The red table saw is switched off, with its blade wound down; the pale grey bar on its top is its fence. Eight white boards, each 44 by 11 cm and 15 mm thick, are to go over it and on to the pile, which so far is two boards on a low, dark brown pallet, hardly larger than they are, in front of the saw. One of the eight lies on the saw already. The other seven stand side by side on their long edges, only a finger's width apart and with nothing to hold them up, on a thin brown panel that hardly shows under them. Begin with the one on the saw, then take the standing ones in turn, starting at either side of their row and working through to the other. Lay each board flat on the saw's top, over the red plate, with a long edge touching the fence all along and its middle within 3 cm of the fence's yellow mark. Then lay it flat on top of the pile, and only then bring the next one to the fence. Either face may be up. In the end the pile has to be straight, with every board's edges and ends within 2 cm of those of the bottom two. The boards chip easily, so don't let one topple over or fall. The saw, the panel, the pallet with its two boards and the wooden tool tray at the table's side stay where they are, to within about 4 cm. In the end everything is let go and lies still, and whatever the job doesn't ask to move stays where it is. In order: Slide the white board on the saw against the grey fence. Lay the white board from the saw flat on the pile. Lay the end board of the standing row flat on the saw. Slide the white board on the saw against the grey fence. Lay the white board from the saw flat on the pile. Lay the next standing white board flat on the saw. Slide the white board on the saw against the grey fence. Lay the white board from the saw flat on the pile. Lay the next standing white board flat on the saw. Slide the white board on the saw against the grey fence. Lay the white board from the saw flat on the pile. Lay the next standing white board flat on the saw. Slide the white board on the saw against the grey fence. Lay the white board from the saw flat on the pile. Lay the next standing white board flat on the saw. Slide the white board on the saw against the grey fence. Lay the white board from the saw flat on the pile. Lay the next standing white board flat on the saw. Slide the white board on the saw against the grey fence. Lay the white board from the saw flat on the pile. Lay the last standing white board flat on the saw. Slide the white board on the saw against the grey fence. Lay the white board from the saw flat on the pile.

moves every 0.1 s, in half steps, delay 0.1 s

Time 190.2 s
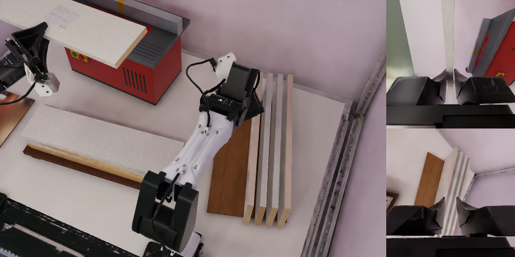C555 R538711416523565572588455513026 L418668434572488569515599502016

R514526489480520527500 L511550455463480498490
R510530484479518530500 L510544455466478499490
R508530485479518530500 L512546456466474499490
R508532485479520530500 L520556450469474504490
R506534484479520530500 L525570446471472509490
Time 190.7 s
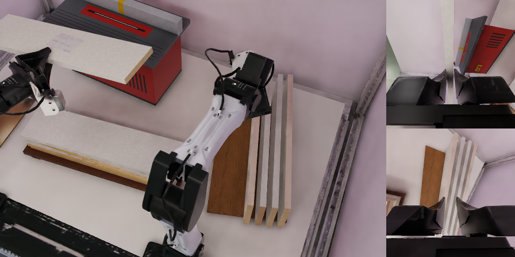C555 R542713416521575562595470505026 L421675422567504574510598485016

R502534486479520530500 L523578442473470513490
R502536486479520530500 L524578440479470512490
R502540486479520530500 L522576440486470511490
R501542484480520532500 L521574441491468509490
R499546485481518529500 L519580447497470508490
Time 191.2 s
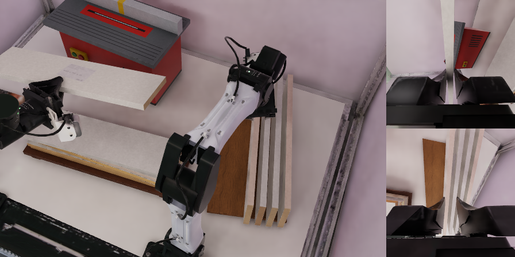C555 R544719415516584552599485494026 L428686408561520577502596474016

R497550484482516527500 L520584453503470505490
R491546486486512522500 L510578466506472504490
R492544488488508517500 L505580478510474502490
R493544490493506512500 L499580485511476499490
R494540492493502508500 L492580493513478498490
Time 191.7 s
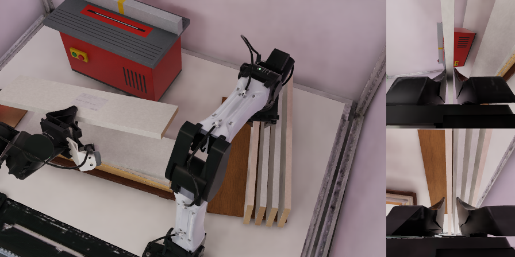C555 R545725415510589545599495487026 L434698399556524579500596471016

R493540490495500507500 L487588500515480499490
R494534492494500505500 L483596502517482503490
R497530493495500504500 L482594504517482503490
R497524493 L481588502517482503490
R497524493 L481586502517484503490
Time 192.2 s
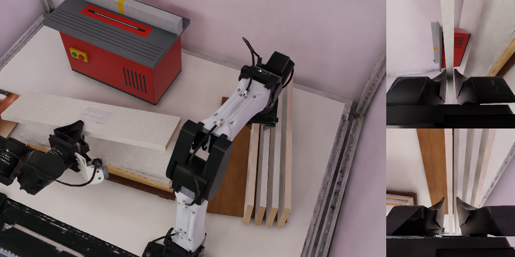C555 R545727414510589544599496486026 L435711397555522580502596472016

R496524491495498504500 L479588501518486505490
R496524491495498504500 L478592500519488507490
R496520491495498504500 L479590497520492508490
R497514495 L479582497520494510490
R499506498 L478570500520494508490
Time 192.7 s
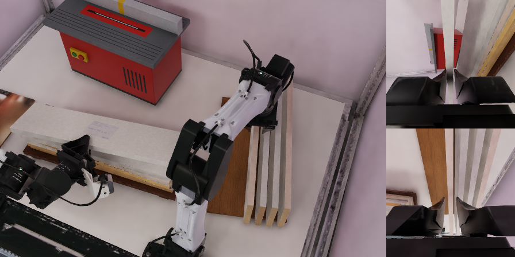C555 R544730413508590543599498485026 L437724395557520580500597475016

L475552503517492507490
L475546503517492507490
L473546504517492507490
L471550505516492510490
L468554507517492512490
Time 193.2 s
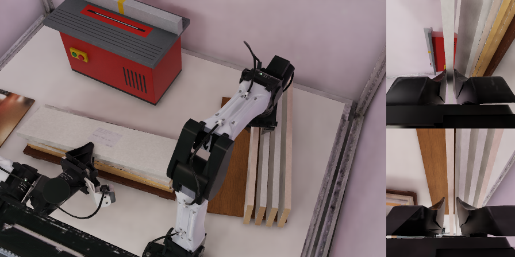C555 R544730413507590543599499486026 L438728394560517578500598478016

L469550508517492512490
L468548507517492512490
L469550506517492512490
L468544507514490511490
L465540510513490509490
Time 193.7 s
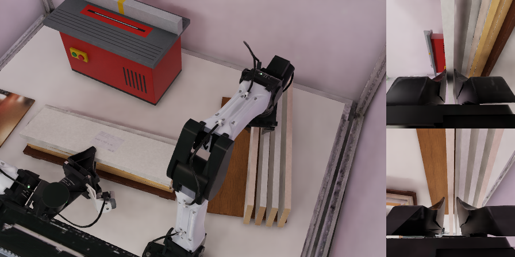C555 R544730413507590543599498486026 L439731393561515577498598482016

L463536511511488508490
L463534511511488508490
L463536511510488511490
L463538511510488511490
L466534512510488511490
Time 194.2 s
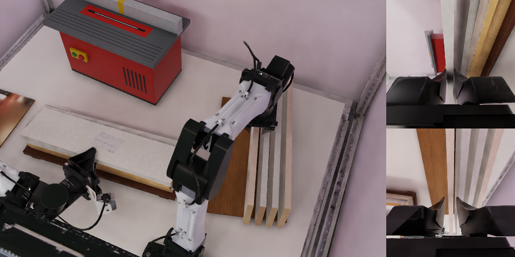C555 R544730413507590543599498486026 L438733393561514578497599485016

L474522510505490506490
L484508508503494501490
L490508507
L495508504
L499506503
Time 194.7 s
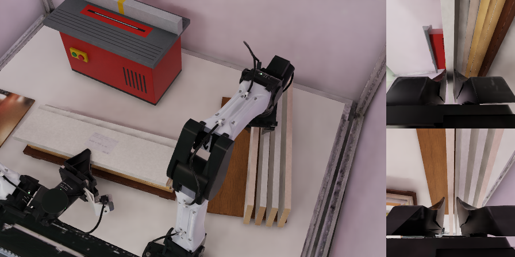C555 R544730413507590543599498486026 L434735394557513581496599487016

L501506502
L501506502
L502506499
L502506499
L502506499
L502506499
L502506499
L502504499
L502504499
L502510499499502503538
L502516499499502503538
L502520499499502503534
L504516498
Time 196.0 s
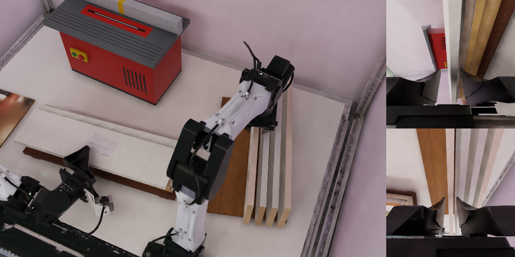C555 R544730413507590543599498486026 L434737394557513581494599488052

L505508497
L505502497
L506496488498500496500
L507494479
L510494460499494498500
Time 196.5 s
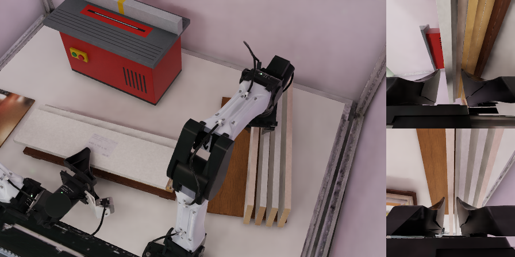C555 R544730413507590543599498486026 L433739395556513582494599488052

L516492437500492500500
L520488435499492498500
L509492449500492500500
L492500479503494505460
L488502494505494506460
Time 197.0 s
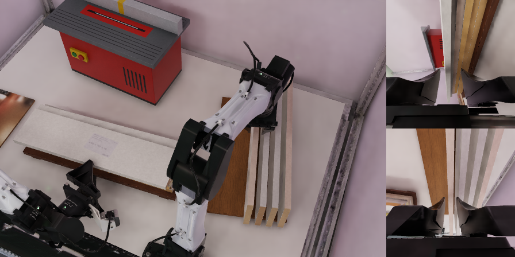C555 R544730413507590543599498486026 L437740385553514584497599485043

L493496499504496505466
L500488496503498501493
L505484497
L512480501
L516480515
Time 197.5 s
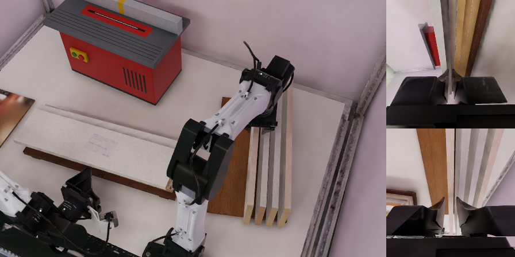C555 R544730413507590543599498486026 L435741385551514584495599486005

L520482528
L520484541
L525482548
L531480541
L531478536
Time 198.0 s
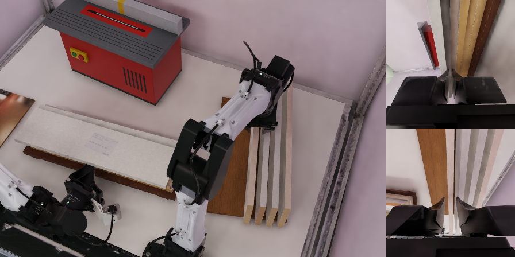C555 R544730413507590543599498486026 L436742392550514585495599487005

L528478526
L522480518
R500502500 L518482509
R501506502 L516484506
R501514502496500502500 L513484505
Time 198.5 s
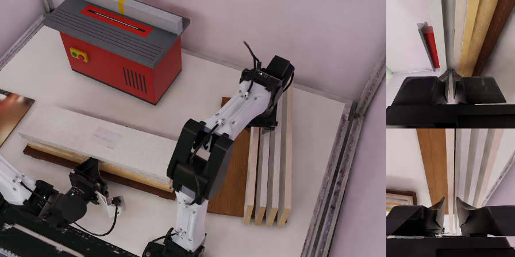C555 R544730413507590543599498486026 L438741395551513585496599487005

R501524502495500503500 L513486505
R499534503493500503500 L511484499
R499538503493500503500 L507482492
R499528503 L507482492
R498524501 L504478485
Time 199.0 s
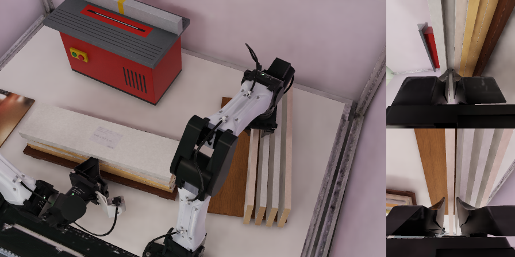C555 R544734414505592539599500486026 L438741395551514585495599487005

R496520500 L503474479
R496522500 L500470473
R495522498 L501464471
R496520500 L504460471498500492500
R495520498 L502460472497500490500
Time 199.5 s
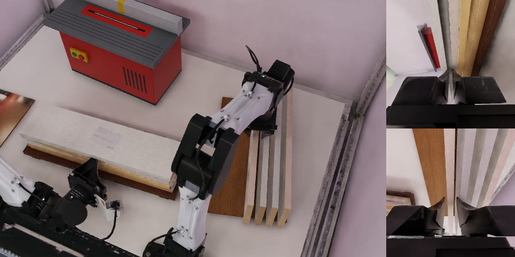C555 R544736414505592539599500486026 L437741393551515585491599488005

R493520499 L500464473498498492500
R493520499 L501464475498500492500
R494516501 L504466480498500492500
R496514500 L502468486498500492500
R497514499 L504468489497500490500
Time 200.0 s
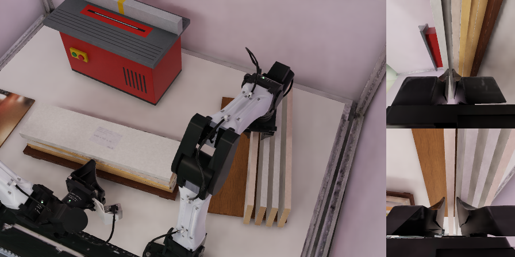C555 R544737414505592539599500486026 L437740391551515585491599488005

R496514500 L506468488497500490500
R495514498 L506466488497500490500
R495512498 L506470490496500491500
R499506498 L505480493497500495500
L501494497
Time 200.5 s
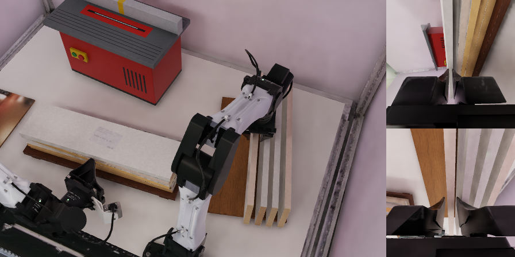C555 R544739413505592539599501486026 L437736389552514585496599487005

L498504501
L498506501
L500506500
L500506500
L500504500
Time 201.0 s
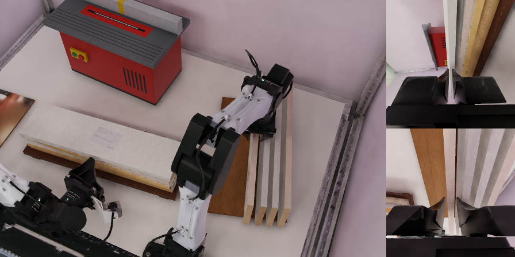C555 R544739413505592539599501486026 L437736389551514585495599487005

L500504500
L500504500
L500504500
L500504500
L500504500
R500500500498500501475 L500504500
R500500500498500501475 L500504500
R500500500498500501484 L500504500
R500500500498500501486 L500504500
R500500500498500501486 L500504500
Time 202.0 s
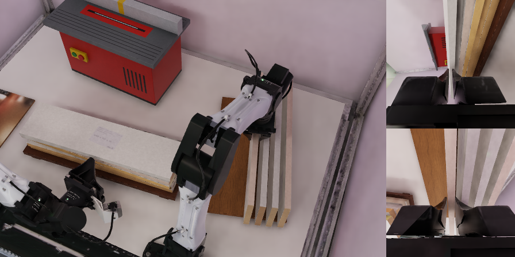C555 R544739414505592539599501486015 L437736389551514585495599487005

R500500500498500501486 L500504500
R500492504502500499490
R502486508
R503466516511498495490
R505444524516498492490
R496410529525498483490
R491376533533498475490
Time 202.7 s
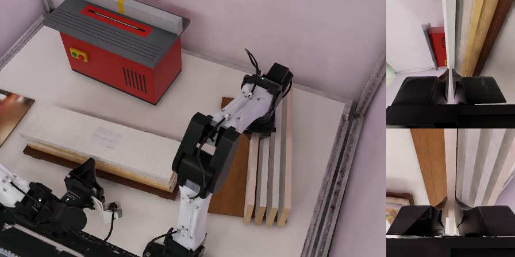C555 R544739414505592538599500486015 L437736389551514585495599487005

R480336532540498463490
R486344527540500468490
R482322522544502461490
R479316517544504457490
R486354511534506464490
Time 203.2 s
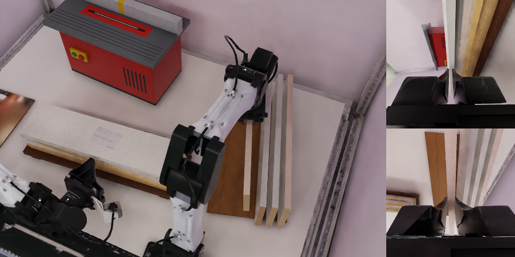C555 R538722417516586548599487489015 L437736389551514585495599487005

R477340509536504460490
R473326509541506456490
R487348504537508462490
R476326505544506457490
R495356503542508467490
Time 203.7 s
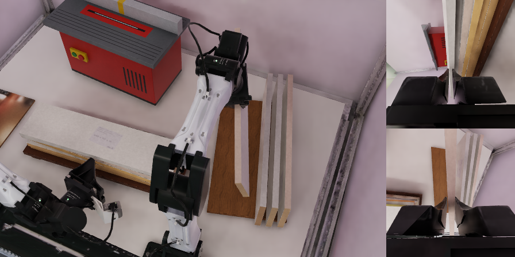C555 R528705419527578556596472492015 L437736389551514585495599487005

R486342502542510458490
R468326502546508452490
R478342504544508457490
R466328503549506454490
R466322494553510453490
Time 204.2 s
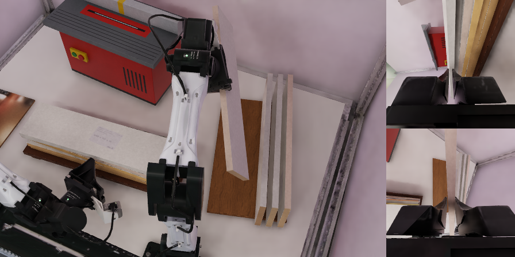C555 R518691421537568563590456496015 L437736389551514585495599487005

R486344494546514458490
R465340497548508457490
R459340498549508454490
R480356492544512459490
R473364500544508461490
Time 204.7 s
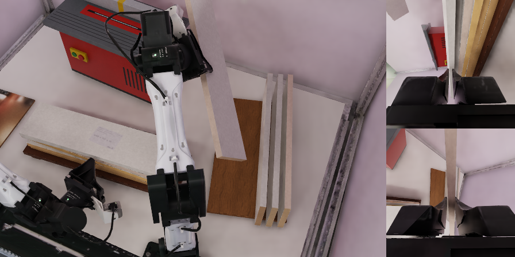C555 R504677422546552573577437496015 L437736389551514585495599487005

R477376507543508464490
R474378510542510462490
R457380521542504462490
R447384528543500466490
R449388529543500468490
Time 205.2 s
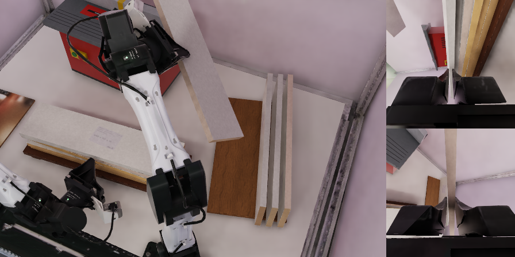C555 R491670426546538580564423500015 L437736389551514585495599487005

R452392530543500470490
R452398530541500474490
R449406531539498475490
R472418520534504484490
R468424522532502484490
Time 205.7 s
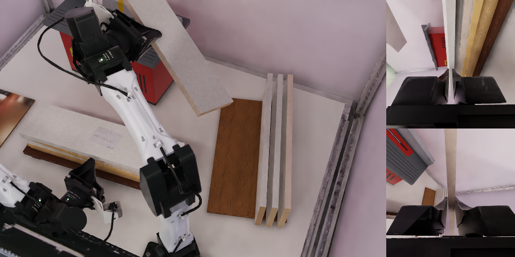C555 R475664435540523589549413500015 L437736389551514585495599487005

R467428525533500486490
R455428531532496484490
R464432522531496490490
R458434524531494490490
R458432527531492492490
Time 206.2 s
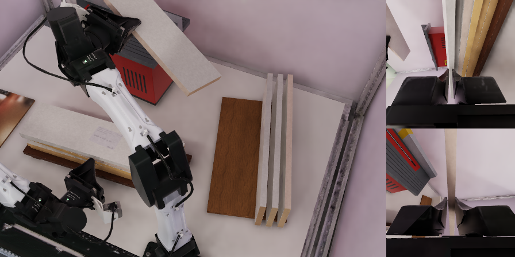C555 R464663442535515593537407501015 L437736389551514585495599487005

R449430533533488491490
R458432524531490496490
R454432529531486496490
R450426531532484498490
R442420537537482498490
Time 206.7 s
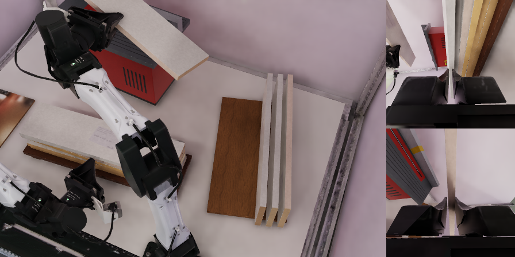C555 R453666450528509596526403502015 L437736389551514585495599487005

R455414526535486503490
R452414525537484502490
R454410524538484504490
R449406531542484504490
R465402519540486510490
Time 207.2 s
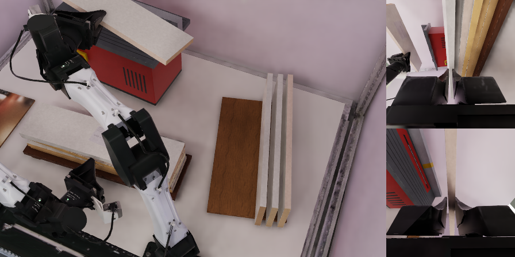C555 R441672459520506598516401503015 L437736389551514585495599487005

R464416517538486510490
R467426514537488509490
R477418511539490512490
R482434509537492513490
R489440501536494516490
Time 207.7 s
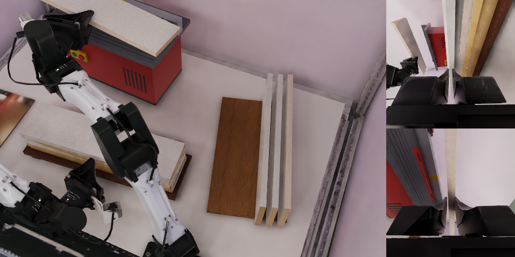C555 R431680466512504599508400503015 L437736389551514585495599487005

R499442494537496518490
R506454488535496518490
R506466488533498518490
R506474490532498516490
R503474492529498515490
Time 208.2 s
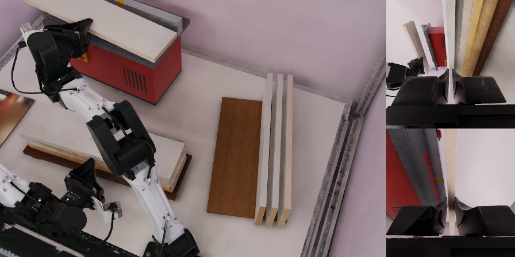C555 R430689467511501599508400501015 L437736389551514585495599487005

R503476492528496513490
R501478493525496510490
R499482494521496507490
R497488495517496503490
R496494495516496501490
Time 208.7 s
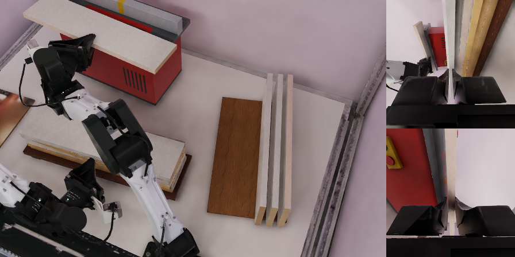C555 R429703468510505599502400505015 L437736389551514585495599487005

R497492495513496500490
R498500496511496499490
R498506496508496498490
R496510497505496497490
R498508496
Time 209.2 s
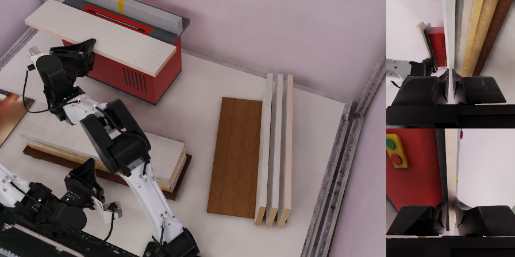C555 R429705468510502600500400502015 L437736389551514585495599487005

R498506496
R498506496502496499536
R498506496500496500536
R498504496500496500532
hold
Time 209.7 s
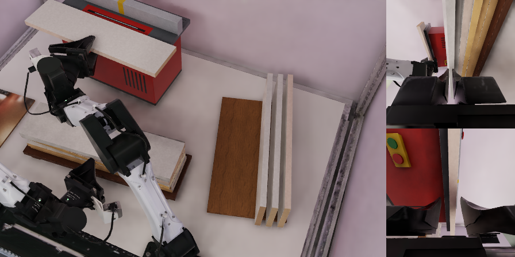C555 R429707468509502600499400502050 L437736389551514585495599487005

R499494498
R499488498
R501486497
R496484491504502503500
R492482484
